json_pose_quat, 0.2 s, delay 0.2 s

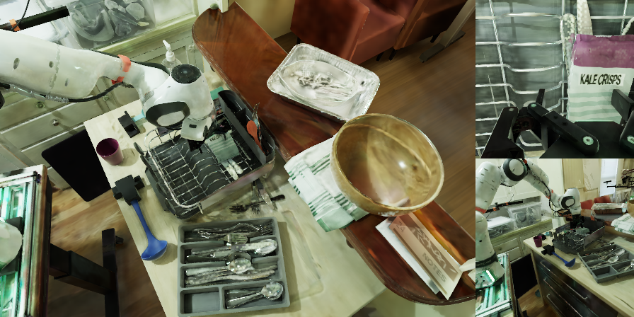R 700 156 96, 13 2 -99, 96 26 13, 85. Camera 636 -406 960, 13 49 -86, 97 -25 1
{"arm": {"position": [0.700, 0.156, 0.096], "rotation": [0.043, 0.605, 0.794, 0.048], "gripper": 0.085}}

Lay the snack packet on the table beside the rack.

{"arm": {"position": [0.701, 0.157, 0.095], "rotation": [0.043, 0.603, 0.795, 0.054]}}
